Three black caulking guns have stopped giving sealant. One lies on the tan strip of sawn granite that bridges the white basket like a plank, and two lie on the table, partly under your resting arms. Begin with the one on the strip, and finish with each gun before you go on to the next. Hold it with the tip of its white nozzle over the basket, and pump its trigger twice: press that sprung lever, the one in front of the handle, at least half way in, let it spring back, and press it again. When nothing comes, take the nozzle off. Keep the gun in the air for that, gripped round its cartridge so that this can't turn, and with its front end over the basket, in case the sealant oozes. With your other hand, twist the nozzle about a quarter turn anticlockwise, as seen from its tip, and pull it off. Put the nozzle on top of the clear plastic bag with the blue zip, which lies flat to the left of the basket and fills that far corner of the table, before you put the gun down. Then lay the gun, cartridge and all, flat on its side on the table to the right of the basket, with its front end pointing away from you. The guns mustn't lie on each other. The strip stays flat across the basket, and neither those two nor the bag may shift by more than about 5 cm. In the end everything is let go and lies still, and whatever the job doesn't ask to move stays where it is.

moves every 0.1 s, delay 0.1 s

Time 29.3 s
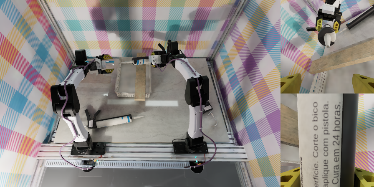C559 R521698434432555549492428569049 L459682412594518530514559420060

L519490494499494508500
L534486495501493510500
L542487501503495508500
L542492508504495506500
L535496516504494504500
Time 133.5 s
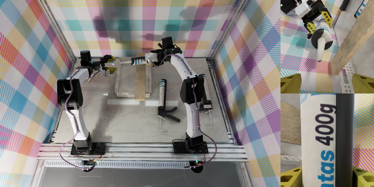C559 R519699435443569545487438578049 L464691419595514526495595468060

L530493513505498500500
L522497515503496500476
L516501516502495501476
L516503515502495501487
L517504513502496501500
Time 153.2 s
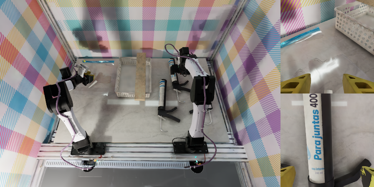C559 R570723425501594535600499500077 L415718420557541571578499438037

done
